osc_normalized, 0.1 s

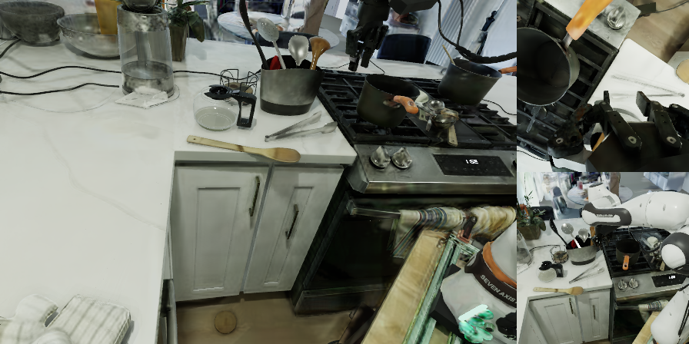R 503 -148 215, -6 -9 -99, 16 98 -10, 47. Camera 215 635 445, 44 -64 -63, -74 -66 15

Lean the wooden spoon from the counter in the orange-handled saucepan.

[0.021, 0.088, -0.001, 0.010, 0.012, 0.046, -0.05]
